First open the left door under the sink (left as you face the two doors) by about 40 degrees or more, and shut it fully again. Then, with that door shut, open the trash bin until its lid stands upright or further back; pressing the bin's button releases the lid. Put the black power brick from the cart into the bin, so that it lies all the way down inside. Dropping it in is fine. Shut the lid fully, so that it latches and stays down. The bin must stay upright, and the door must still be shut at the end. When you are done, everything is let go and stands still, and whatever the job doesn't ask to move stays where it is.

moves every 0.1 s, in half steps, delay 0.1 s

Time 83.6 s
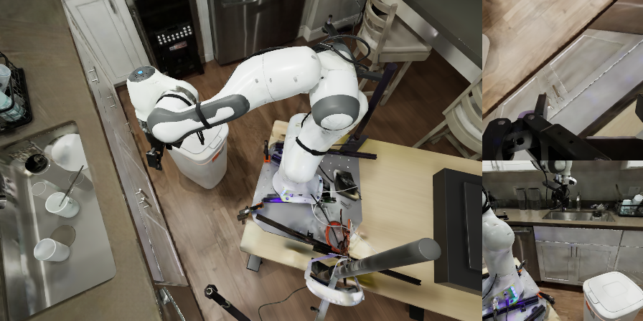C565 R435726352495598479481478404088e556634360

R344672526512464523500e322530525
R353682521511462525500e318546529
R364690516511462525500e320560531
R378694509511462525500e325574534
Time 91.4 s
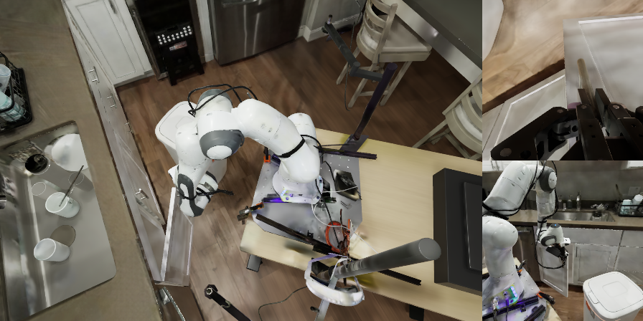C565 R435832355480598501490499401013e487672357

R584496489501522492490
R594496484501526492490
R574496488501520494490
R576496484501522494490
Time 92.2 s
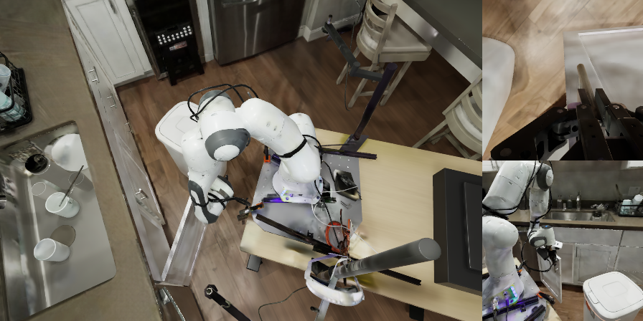C565 R458832350489599503467499406013e490668354

R552496485500514496490
R531496493502508498490
R487496511504496504490
R451496525505484507490
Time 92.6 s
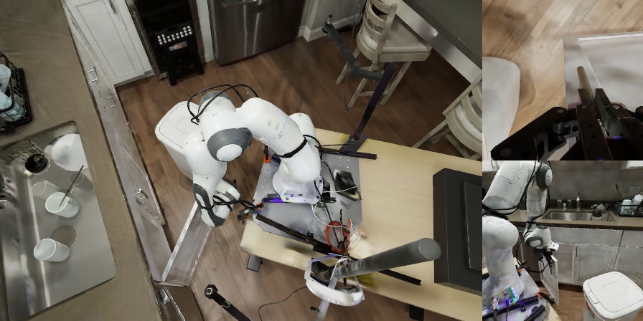C565 R465832347492600503460499408013e490668353

R422496534505476511490
R397496539507468513490
R385496542506464515490
R406496532505472513490
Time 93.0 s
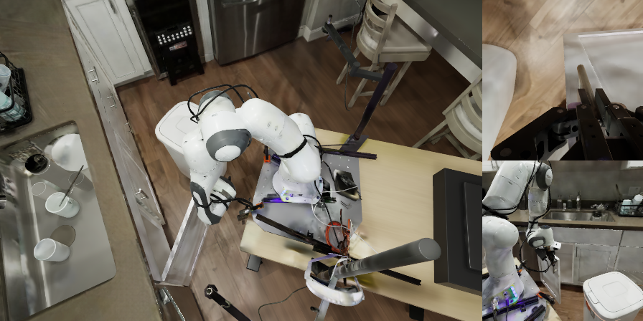C565 R458832350489599503467499405013e490668353

R405496528505472513490
R399496525505470513490
R385496526504466515490
R399496522503470512490
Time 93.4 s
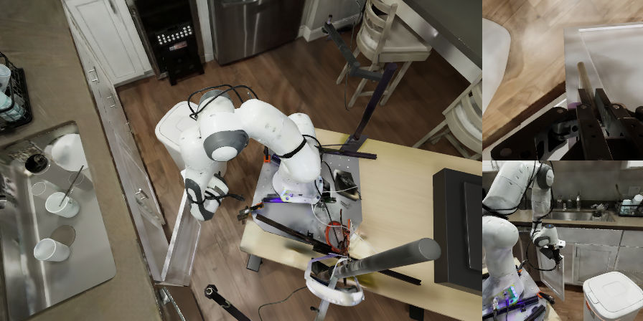C565 R447832353484599503479500402013e489669355

R396496517503470514490
R390496512503468514490
R380496511502464516490
R396496509503470512490
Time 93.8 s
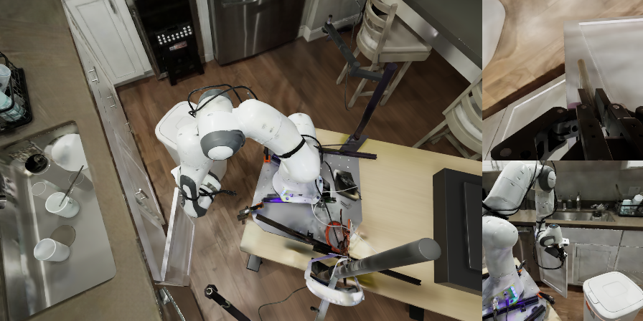C565 R435832355479598501491499400013e487672357

R393496503501470514490
R388496498501468514490
R376496495500464516490
R394496495501470514490
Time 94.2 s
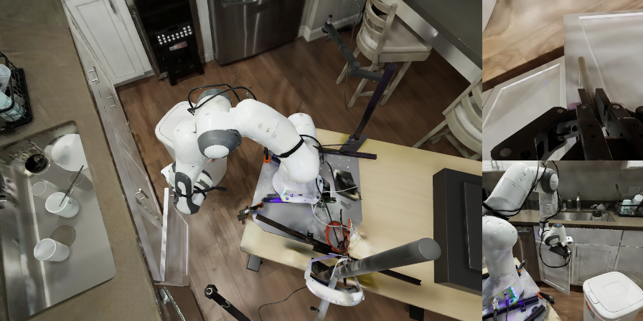C565 R424832356475597499503499400013e485674359

R391496488501470514490
R387496484499468514490
R378496479498466516490
R397496481499472514490
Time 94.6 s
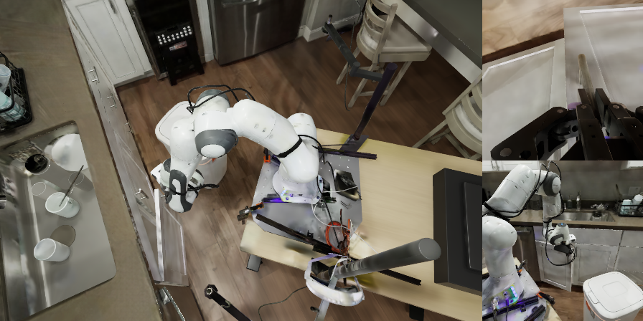C565 R412832355472596495515500401013e483678362

R400498477499472514490
R400498475497472514490
R402498474497472514490
R406498472497474514490
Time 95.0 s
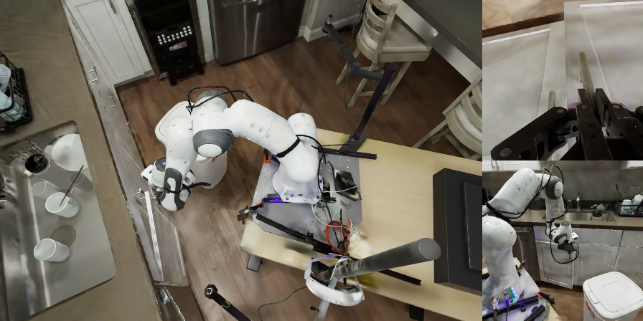C565 R401832353469595492526500403013e482682364

R420498473497478512490
R430498475497480512490
R440498478497482510490
R446498480497484508490
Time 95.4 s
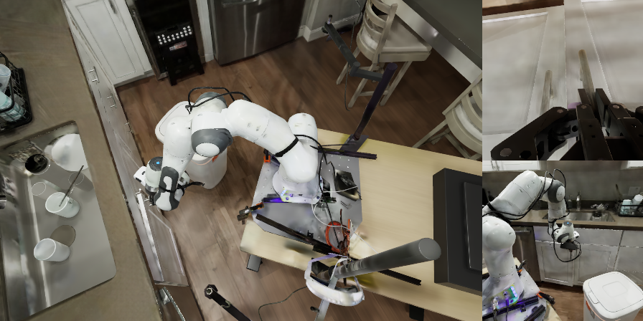C565 R394832351467594488533500406013e480685366

R452498481497488508490
R458498483497490506490
R461498484497492506490
R461498484497494506490
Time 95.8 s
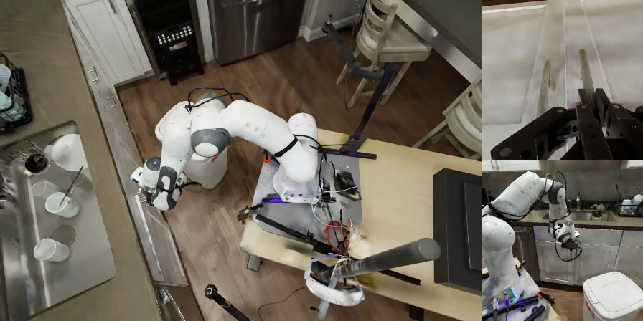C565 R390832349466593487536500407013e480687366

R463498484497494506490
R463498484497494506490
R465498486497496506490
R467498486497496506490
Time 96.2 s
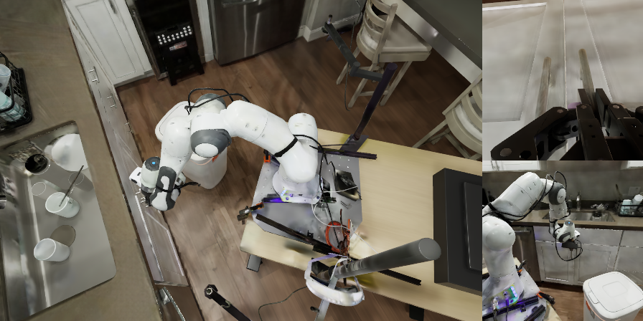C565 R389832349466593486537500407013e479687366

R469498487497496506490
R471498487497496506490
R471498487497496506524
R473498487497496506524
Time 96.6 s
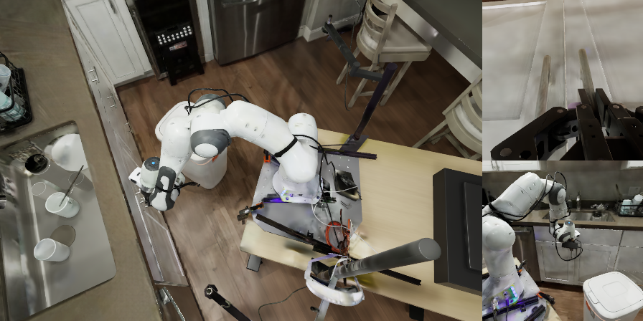C565 R389832349466593486537500407013e479688366

R475498489498496504524
R488506497500496502513
R501514506
R507516507
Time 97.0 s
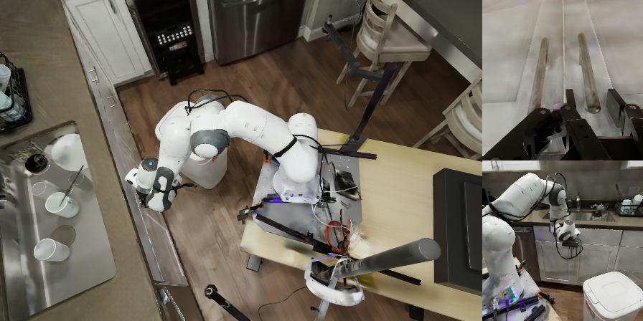C565 R384830347463592485538500408037e479689366

R508510505
R504502500
R502496498
R502494498
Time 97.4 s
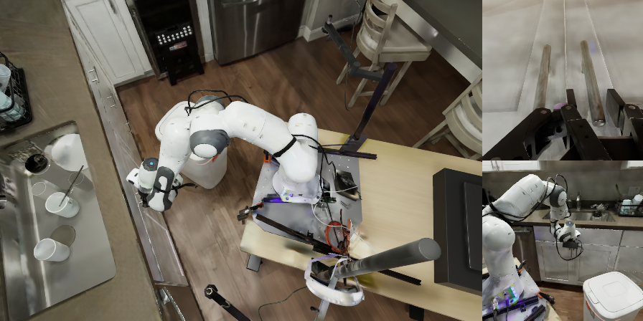C565 R385832347464592485539500408036e478690367

R502496498
R502496500
R523482510
R542468521
R569436533
R588408543
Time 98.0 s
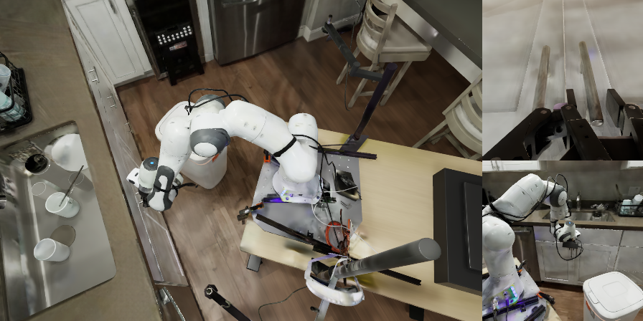C565 R387831348465592484539499408036e479688368

R590396542
R587394537
R568422523
R551450513
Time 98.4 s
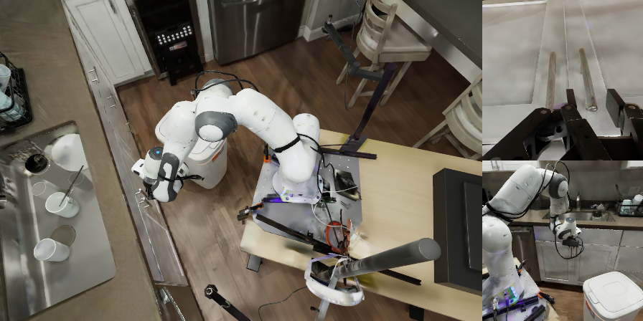C565 R395820353464592483539498408036e485677374

R538474506
R526488503
R520492502
R514490505
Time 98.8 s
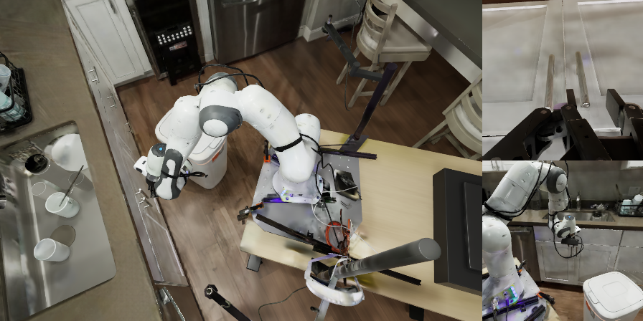C565 R399816354465592484540499408036e488672374

R512490505
R508490503
R504492502
R500496500
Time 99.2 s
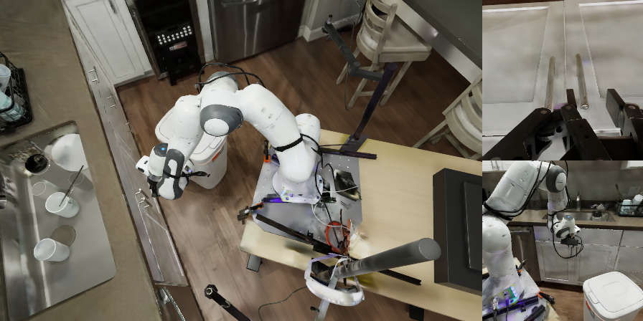C565 R400815355464592485539500408036e489670374

hold
hold
hold
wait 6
R507510531500508498500e499504510
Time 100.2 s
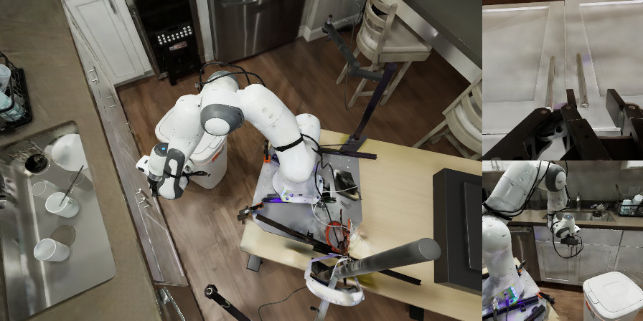C565 R400814355464592485539500408036e489670375

R536530614501528492500e506504539
R588556729502556484500e518506580
R583552706504546484500e516506572
R639564762502564480500e530506600
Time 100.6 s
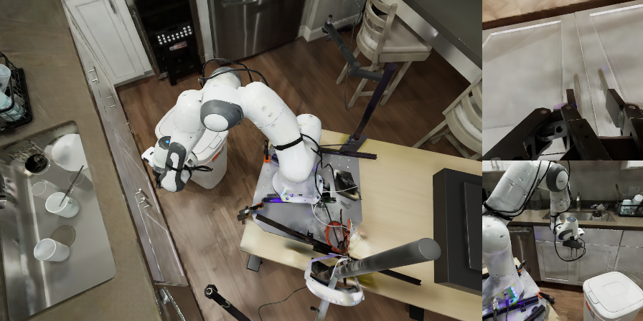C565 R406818372466594490524499403036e490670380

R602544672501546486500e523504567
R664554716500566482500e539504587
R726558741498584478500e556504602
R687546687498566484500e546502581
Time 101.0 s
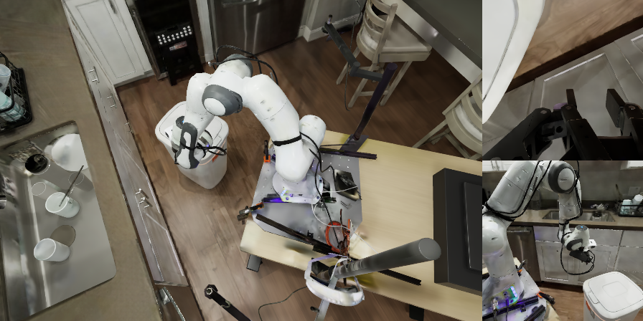C565 R426826407474597501491498400036e495671394

R717544676496570483500e559502589
R705536634496566485500e556502574
R671528597497556488500e545500553
R609516554499534492500e527500531
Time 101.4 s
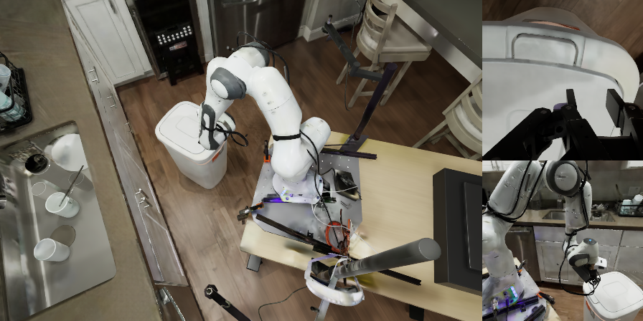C565 R459833436485599507454499411036e504671407

R546508517498514496500
R508502499
R496500496
R498500496
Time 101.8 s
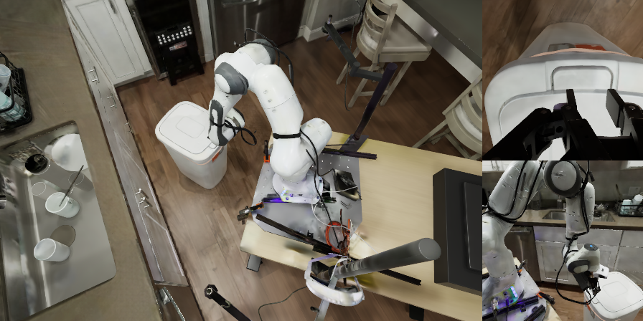C565 R469834441488599507445500417036e507671411

hold
hold
hold
R504500502
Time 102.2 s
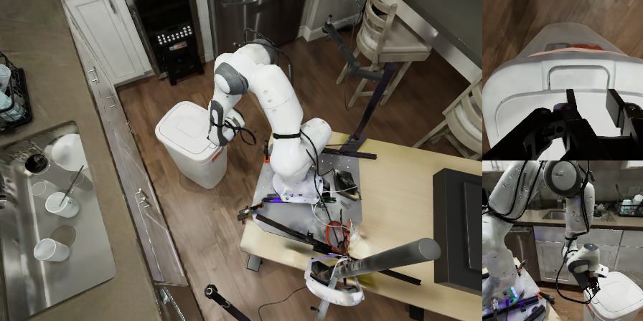C565 R468834440488599507445499416036e507671410

R504500504
hold
hold
hold
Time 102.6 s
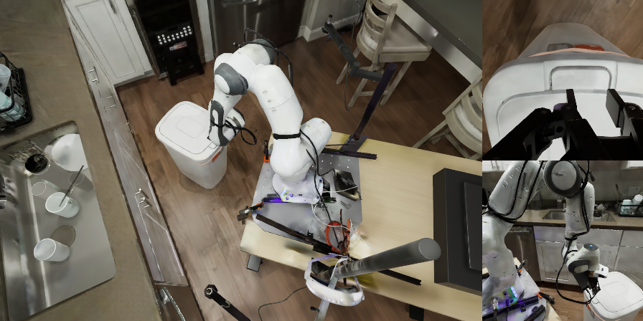C565 R469834440489599507446500416036e507671410

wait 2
R495528506500500500473
R493552509500498500473
R491562511500498500476
R489570513500498500478
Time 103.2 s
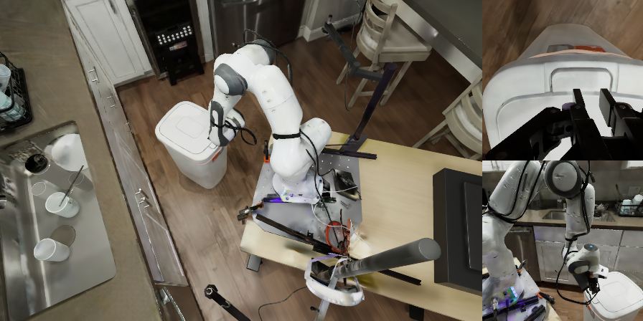C565 R469836440489599507446500416017e506673411

R487568513502498502488
R487562513502498502492
R487546511
R489540511
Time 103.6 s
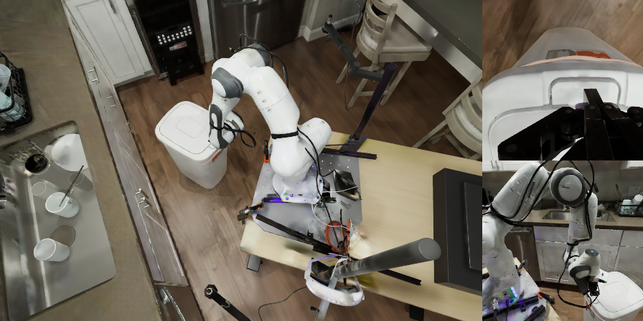C565 R469844441490599506446500416000e504679413

R489534509504500504500
R491532509504500504500
R491530507
R491530507
